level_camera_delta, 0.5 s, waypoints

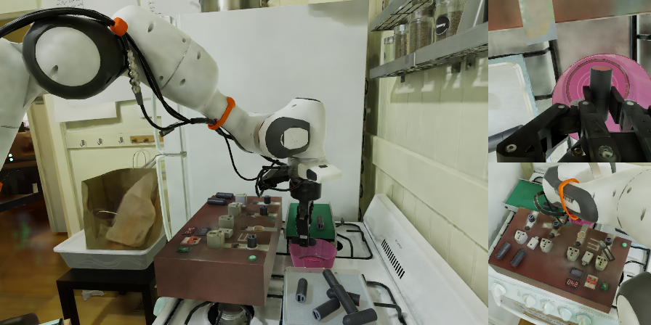R 140 343 684, -1 100 1, 32 0 95, 21. Camera 420, -1 20 98, 100 4 0

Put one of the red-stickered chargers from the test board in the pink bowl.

R517552504498505497480
